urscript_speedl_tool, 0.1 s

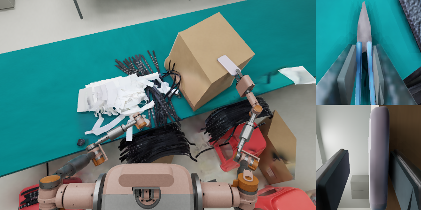R 559 1047 812, -26 0 96, 0 100 0, 34. L -97 1396 572, 8 98 20, 93 0 -38, 14. Camera 1419, 1 88 47, 100 -2 0

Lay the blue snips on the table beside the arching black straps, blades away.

speedl(in_tool([0.047, -0.036, -0.150, -0.16, -0.21, 0.04]), a=5) # right
rq_move(143) # right
speedl(in_tool([0.073, 0.065, -0.148, -0.09, 0.06, -0.29]), a=5) # left
rq_move(255) # left
